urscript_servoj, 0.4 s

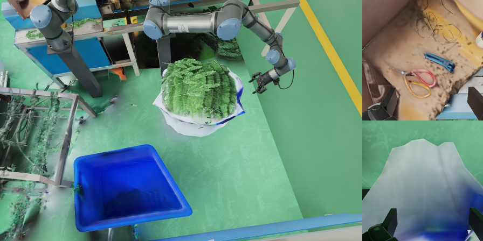R joints -203 -168 -45 -91 78 -19, -441 -893 -298, 1 57 -82, -100 2 0, 88. L joints -45 -55 -111 -85 71 41, 373 391 329, 45 -2 -89, -1 -100 2, 87. Camera -1094 -219 1014, 35 -9 -93, -20 -98 2
servoj([-3.5365, -2.9263, -0.7780, -1.5857, 1.3660, -0.3272]) # right
rq_move(0) # right
servoj([-0.7894, -0.9549, -1.9391, -1.4899, 1.2327, 0.7165]) # left
rq_move(1) # left

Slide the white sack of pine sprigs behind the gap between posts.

servoj([-3.5434, -3.0520, -0.7627, -1.4744, 1.3613, -0.3329]) # right
